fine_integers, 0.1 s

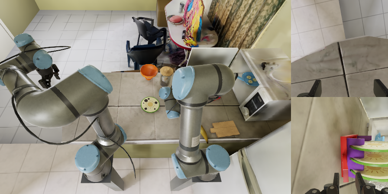R 469 -329 72, 32 -81 -49, 18 -46 87, 28. L 430 581 242, 0 0 -100, 99 -17 0, 79. Camera -191 47 997, 57 -2 -82, -1 -100 1
46853,-32924,7223,20551,3850,2306,2813,43009,58124,24193,24015,20243,59,7934

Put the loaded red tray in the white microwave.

46715,-32931,7004,20520,4000,2272,2778,43006,58129,24204,24016,20244,56,7975
